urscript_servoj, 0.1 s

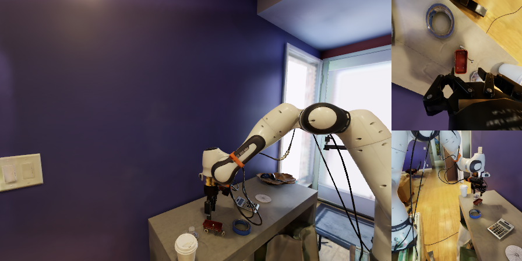R joints 3 28 12 -109 -8 136 -3, 611 151 103, -1 1 -100, -39 92 1, 73. Camera 135 740 636, 70 -71 -13, -71 -70 -1
servoj([0.0468, 0.4912, 0.2019, -1.8973, -0.1385, 2.3793, -0.0550])
rq_move(42)

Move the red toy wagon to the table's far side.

servoj([0.0494, 0.5174, 0.1933, -1.8736, -0.1585, 2.3931, -0.0638])
rq_move(40)
